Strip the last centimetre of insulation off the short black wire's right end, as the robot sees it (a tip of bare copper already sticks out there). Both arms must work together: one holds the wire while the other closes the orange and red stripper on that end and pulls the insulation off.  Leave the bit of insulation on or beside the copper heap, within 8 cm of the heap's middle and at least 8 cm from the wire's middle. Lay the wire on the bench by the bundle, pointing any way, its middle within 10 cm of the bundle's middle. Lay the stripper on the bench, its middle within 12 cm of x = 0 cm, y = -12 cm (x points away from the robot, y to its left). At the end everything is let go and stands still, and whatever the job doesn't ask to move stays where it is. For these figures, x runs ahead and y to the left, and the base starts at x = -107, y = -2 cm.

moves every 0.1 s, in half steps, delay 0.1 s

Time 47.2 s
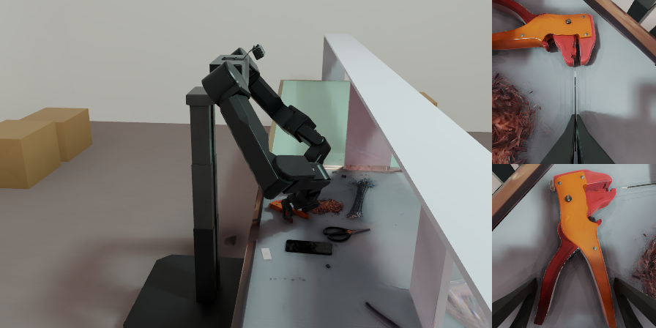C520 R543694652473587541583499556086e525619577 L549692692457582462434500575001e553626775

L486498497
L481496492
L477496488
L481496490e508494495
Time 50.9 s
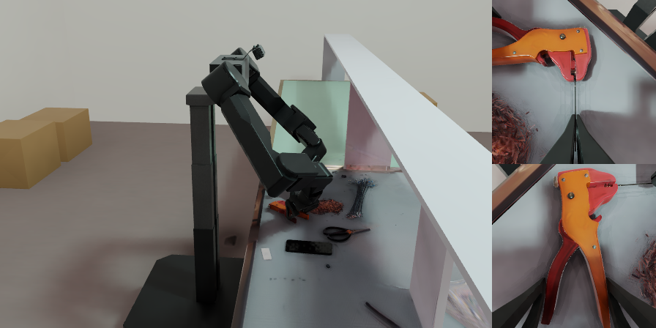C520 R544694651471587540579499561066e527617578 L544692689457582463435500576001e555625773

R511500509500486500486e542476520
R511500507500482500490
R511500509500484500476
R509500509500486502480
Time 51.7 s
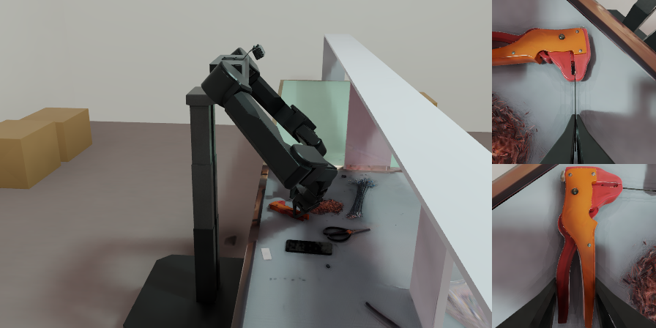C520 R547693652465587534568499573040e538612583 L544692689457582463435500576001e555625773

R501500506
R501500506
R500500504
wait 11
R496498500
R494496497
R491496493
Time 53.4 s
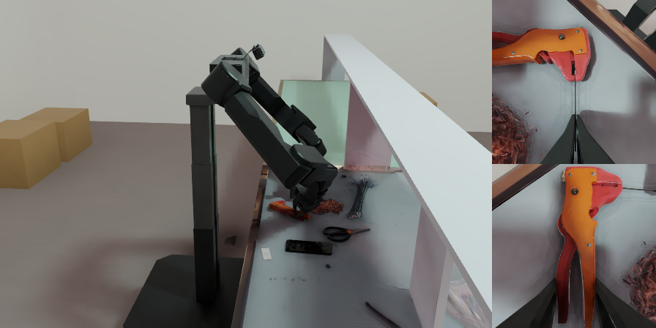C520 R547693653464587534568500573040e538612583 L544692689457582463435500576001e555625773

R487494489
R482494484
R476494480
R471494477
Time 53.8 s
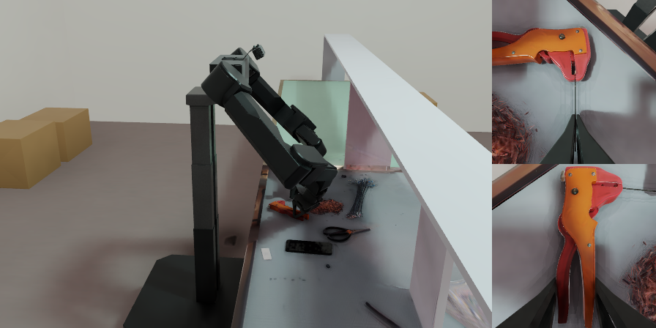C520 R547693652465587534568499573040e537611582 L544692689457582463435500576001e555625773

R469492477e485482475
R474492479e490482479
R473486475
R479480470
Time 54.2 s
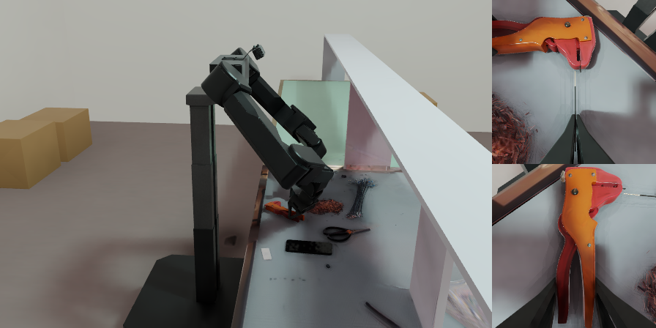C520 R542693650464587535568499573040e536610580 L544692689457582463435500576001e555625773

R484482478
R491486487
R493490495
R493490495
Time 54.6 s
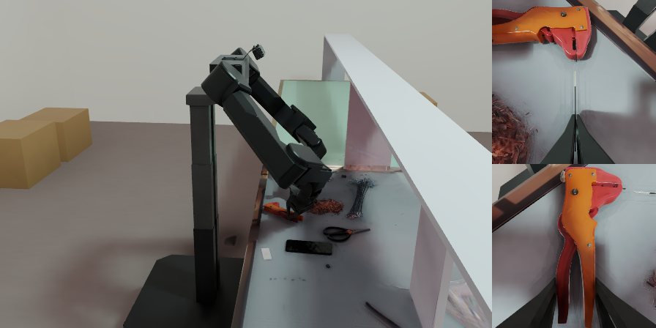C520 R541693648465587534568500573040e534609577 L544692689457582463435500576001e555625773

R495490494
R495490494
R495492492
R499494494
R500494498
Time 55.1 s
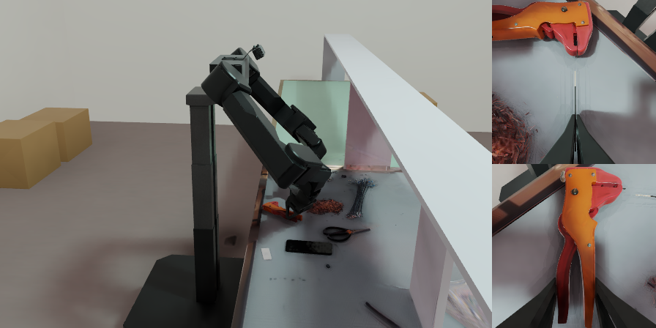C520 R540692647464587534568499573040e533609577 L544692689457582463435500576001e555625773

R502496500
hold
hold
hold
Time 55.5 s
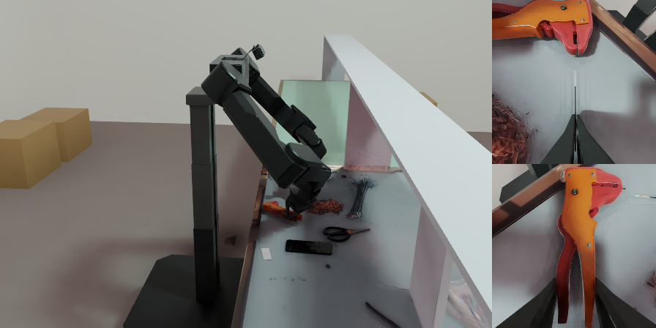C520 R540691647464587534568499573040e533609576 L544692689457582463435500576001e555625774

hold
R501492510500514500490 L512482503500492500500
R500486522500530500490 L525466505500484500500
R495492533502536500490 L550464513500478498500
R488500535502536502490 L566470519500474498500
R490498539502538502490 L578478518500472498500
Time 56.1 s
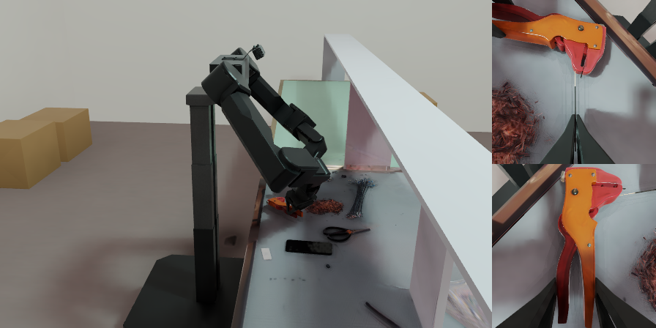C520 R542689650472588539580499560040e529612575 L547688689459582459428499570001e554624776

R494496537502538502490 L588482519500470496500
R490498537502536502490 L589490523502470498500
R488500537502536502490 L587492525502470498500
R486498540504534502490 L589494523502468498500
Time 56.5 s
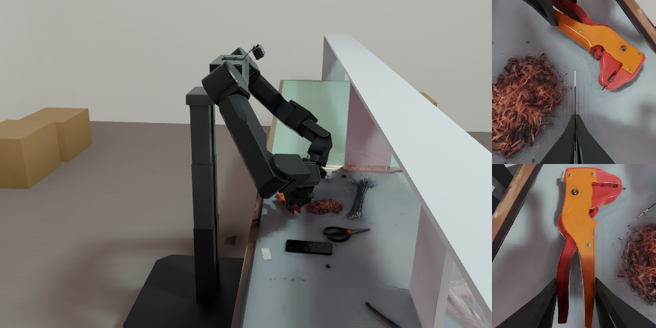C520 R543689659487588546595498530040e521617574 L561686692468581451415499553001e554621781

R484498540504534504490 L587496523502470498500
R486496542502536504490 L589500525502470498500
R487496546502536502490 L589498523502470498500
R485496552506534501490 L587500525502470498500
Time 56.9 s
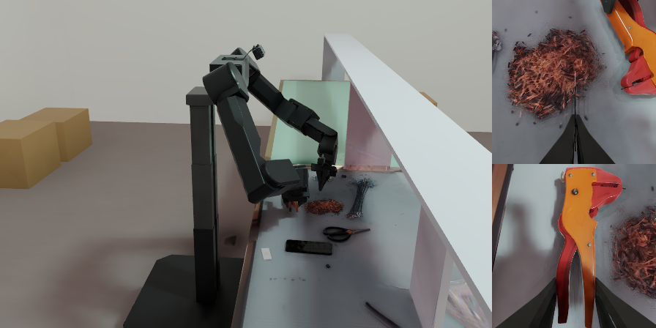C520 R543689664501589546600498501040e515623575 L576686695479582447407499535001e555620782

R482494562508532503490 L587502523500470498500
R485492564506532501490 L580506520500478498500
R486492562506534501490 L574508516500488498500
R486492560508534501490 L565508507502494498500
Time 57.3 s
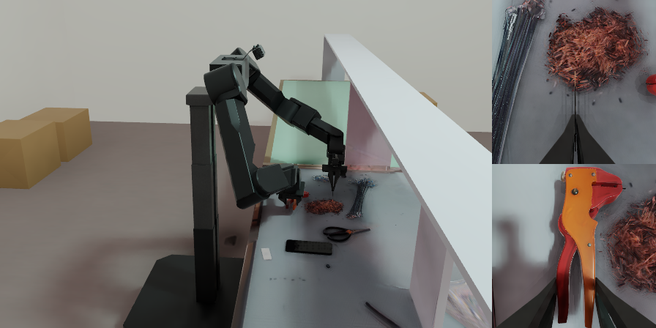C520 R543690671514589544596498474040e508631579 L589689700488582444402499519001e556618781

R488492560508534501490 L555508504
R488492560506534501490e450562560 L541512506e513498474
R488492562506534501490e447562568 L531512505e510500479
R487494564510536503490 L522508498
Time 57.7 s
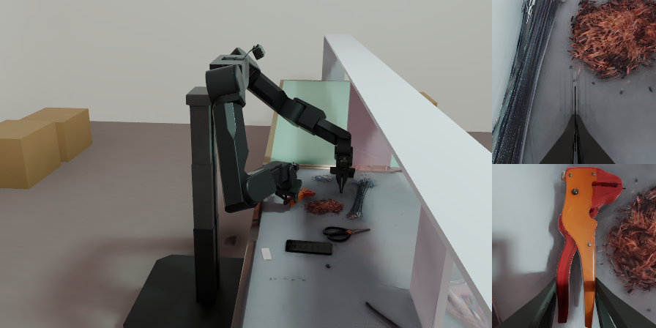C520 R543690678526588539586497449040e500641588 L598692701489583445402500518001e559617777

R490496557508536501490 L514510499
R492496555506536501490 L512502497
R488498558506536503490 L510496497
R490504555504538504490 L508494495500500498514
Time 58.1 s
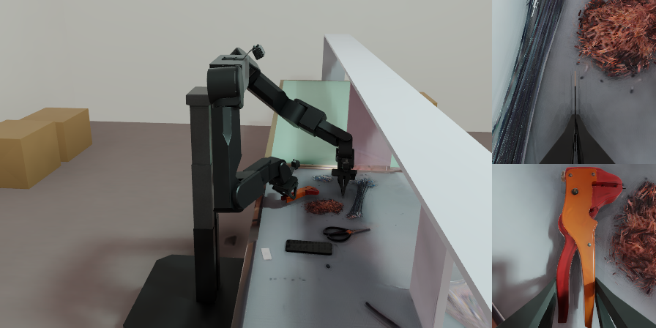C520 R543689687538587532568497427040e492651601 L599694702490582444401499517001e560618775

R489510551502538504490 L508494495500500498510
R487512552503536506490 L508492495500502498516
R487512552503536506490 L508492495500502498509
R489512551505538506490 L508482497500500498506
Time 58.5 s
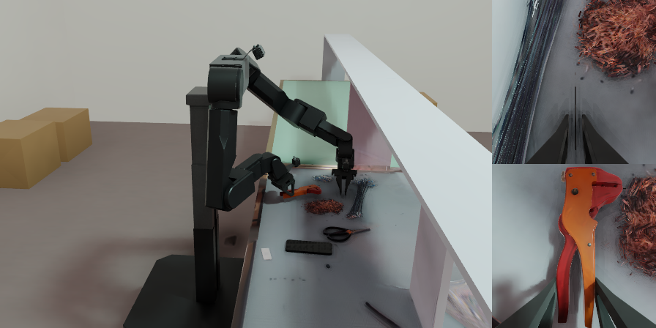C520 R543689694546586521545497411040e484658618 L600694701490582444401500517016e560618775

R487516552505538506490 L504472502
R488522543501536506490 L503452506498500500521
R488526539501536506490 L508438517498500498521
R490522515501520506514 L515432531498500496511
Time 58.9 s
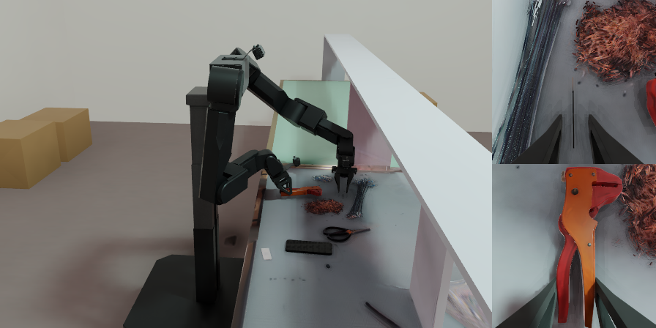C520 R544691701551586509518499402040e478661634 L599690701489583445402498518034e560617776

R484518498501504506514 L513434533
R492510479500502502512 L510458519
R489508473 L507478507
R490504481 L500490502
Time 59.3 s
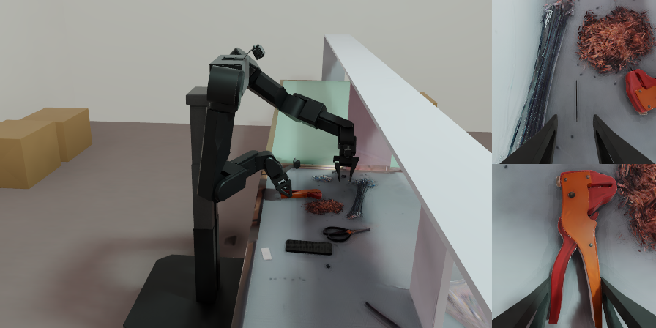C520 R544693701551586506513499401054e476661638 L601681706489583445402499518040e560613781

R489502487 L500490502
R489502493500500504517 L500490502
R488504497500500504517e499498494 L502492504
R490504501500500504509 L502496504
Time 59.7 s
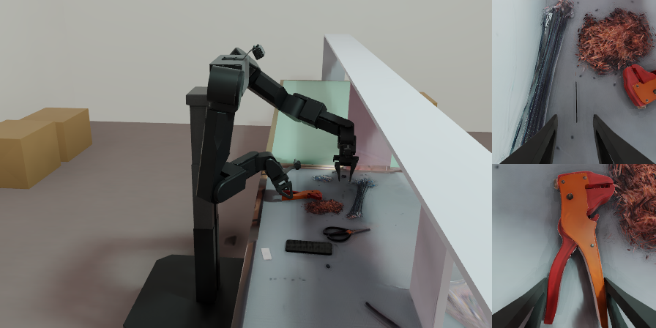C520 R544693698551586506513499401066e476661635 L601680705490582444402500518040e560613782

R490504501
R494500503
R494500503
R479500506500488502500
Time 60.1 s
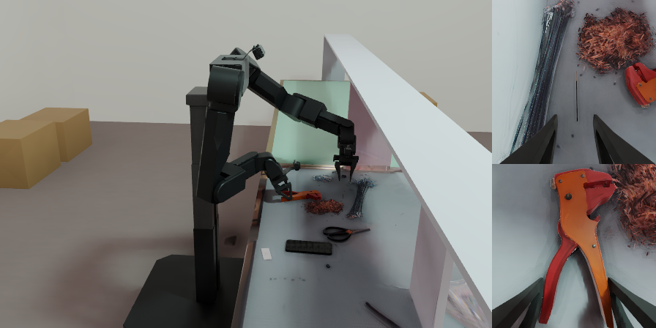C520 R543693698550587506513500401071e476661634 L601680706490582444402500518040e559613782

R463500512500476500500
R455500491500470500500
R453500473500468502500
R459500454498466500500
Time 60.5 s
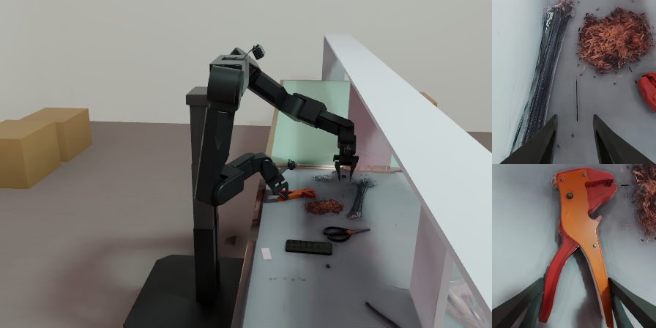C520 R537694698547587515530500405071e475660627 L601680706490582444402500518040e559613782

R465498451500466500500
R473496449500468500500
R482492448500468498500
R486492447500466496500
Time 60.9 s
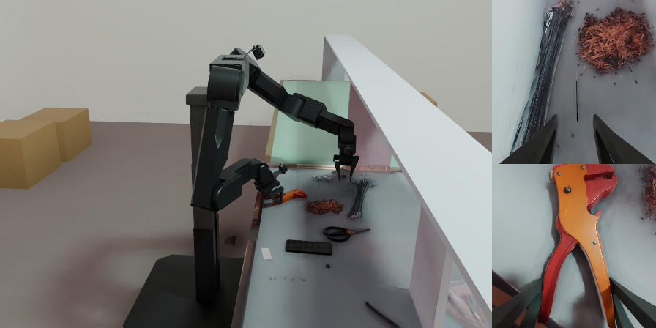C520 R528695689541587527553501415071e476655608 L601680706490582444402500518040e559613782

R487492449498468496500
R494494466498482498500
R498494476500484498500
R494494479502480500500
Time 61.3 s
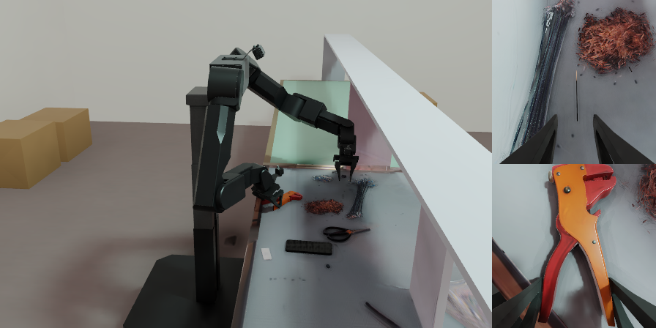C520 R526694681536587534569500427071e479647592 L601680706490582444402500518040e559613782

R494496464498482498500
R499498470498488498500e503476468
R496496484
R501496486
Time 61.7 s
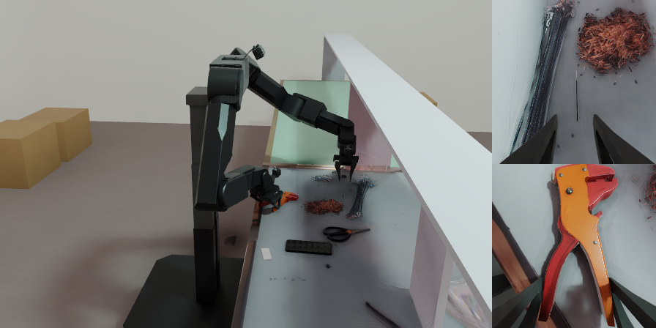C520 R524694676531587538577500436071e481643586 L601680706490582444402500518040e559613782

R498498482
R496498482500500500500
R494500483
R493500487
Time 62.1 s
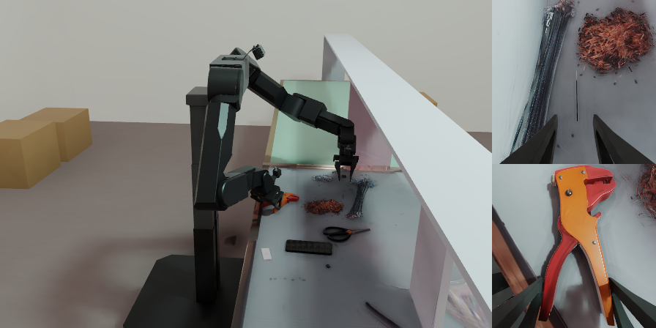C520 R524694673532587538577499436071e481641583 L601680706490582444402500518040e559613782

R493500493
R494498499
R494498499
R496498498
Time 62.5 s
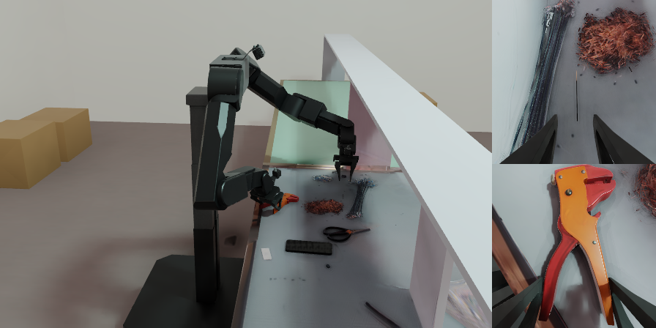C520 R524694672532587538577499436071e481640582 L601680706490582444402500518040e559613782

hold
hold
hold
R498500500500498500524
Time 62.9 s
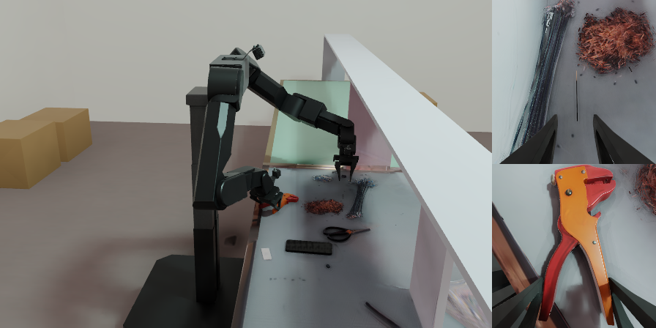C520 R523694672532587538577500436071e480640582 L601680706490582444402500518040e559613782

R498500500500498500524
R500500498498500500513
hold
hold
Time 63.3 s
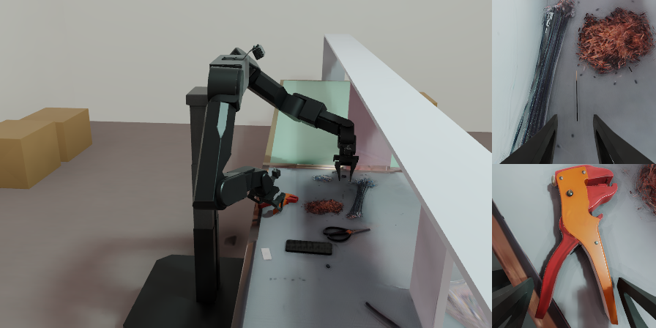C520 R523694672532587538577500437095e480640582 L601680706490582444402500518040e559613782

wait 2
R502488502
R502478502
R504458504
R504444502
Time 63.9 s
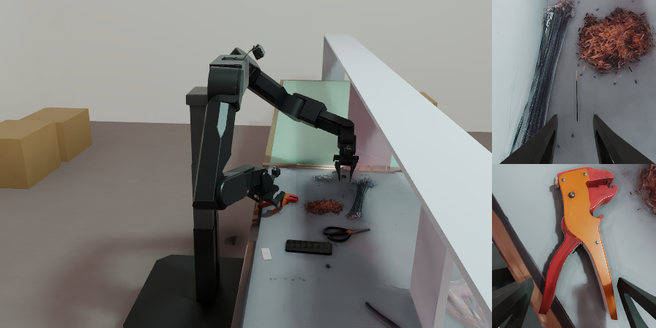C520 R522692672530587538577500437095e480640582 L601680706490582444402500518040e559613782

R504428500
R508420501
R512444503503500494500
R514472503503500494500
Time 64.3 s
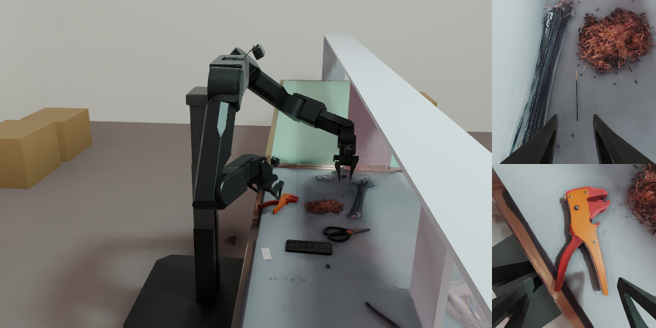C520 R521680672529588538578501437095e480639581 L601680706490582444402500518040e559613782

R510494495
R510496495
R510496495
R510496497
R508496497
R506496497
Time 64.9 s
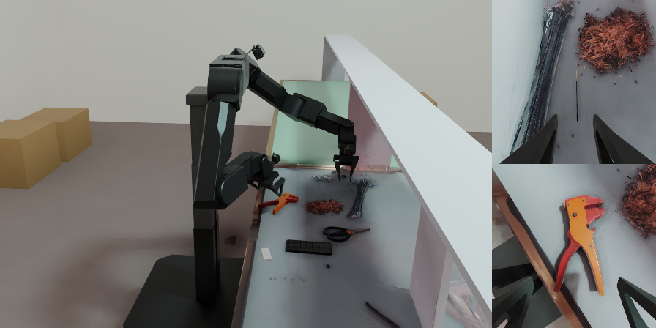C520 R522679672531587539578501437095e481639581 L601680706490582444402500518040e559613782

R504498500
hold
hold
hold
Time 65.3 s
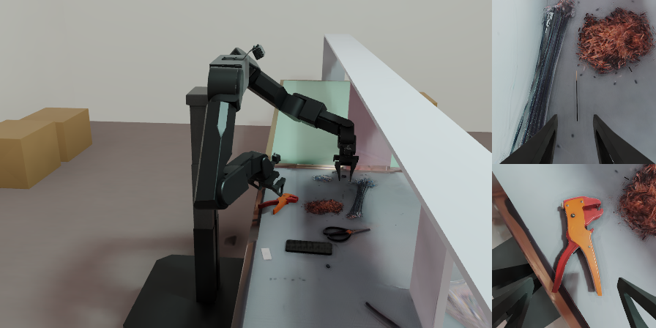C520 R523678672531587538578500437095e481639580 L601680706490582444402500518040e559613782

hold
hold
hold
hold
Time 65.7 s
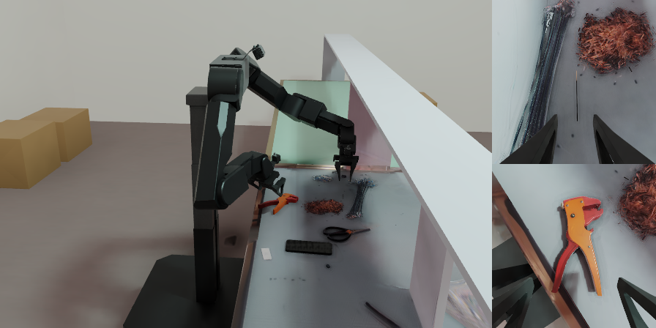C520 R523678672531587538578500437095e481639580 L601680706490582444402500518040e559613782

hold
hold
hold
hold
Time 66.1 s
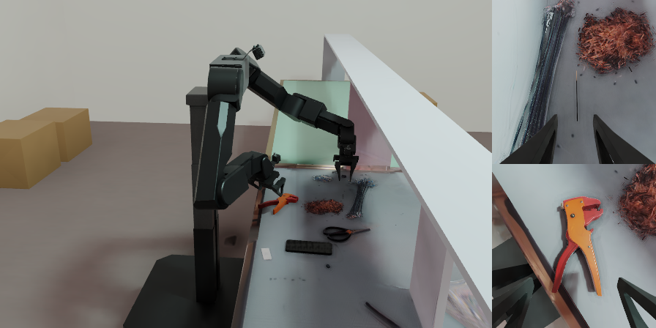C520 R523678672531587538578500437095e481639580 L601680706490582444402500518040e559613782

hold
hold
hold
hold
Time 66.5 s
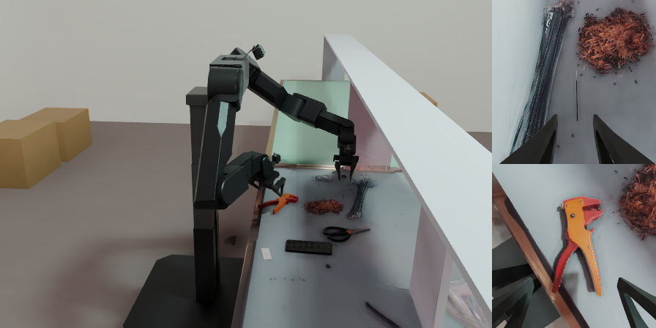C520 R523678672531587538578500437095e481639580 L601680706490582444402500518040e559613782

done
